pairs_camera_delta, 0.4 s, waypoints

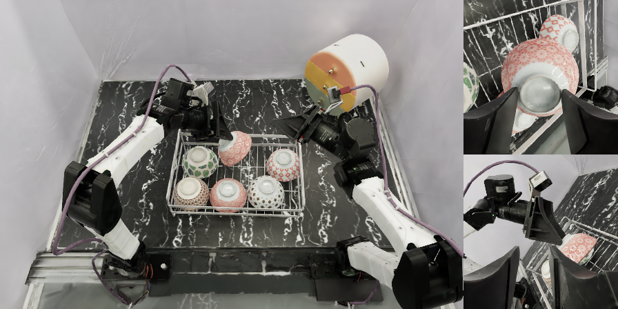R 121 -87 794, -77 -59 25, 37 -9 93, 35. L -26 -54 917, 71 5 70, 70 -13 -70, 50. Camera 960, -2 -52 -85

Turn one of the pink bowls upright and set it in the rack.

R: grip=-1 | L: position x=-12 y=-24 z=-38 rotation rx=-2.7 ry=+15.5 rz=-18.4 grip=-13
